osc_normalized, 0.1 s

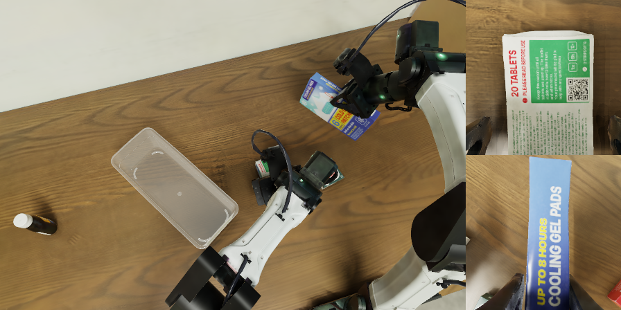R 448 -343 186, 46 32 -83, 56 -83 -2, 27. L 344 -167 18, 49 3 -87, 4 -100 -2, 78. Camera 154 -2 776, 35 -10 -93, -28 -96 0

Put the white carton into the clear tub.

[0.000, 0.000, 0.000, 0.000, 0.000, 0.000, 1.00, 0.002, -0.002, 0.000, 0.005, 0.005, 0.007, -0.53]
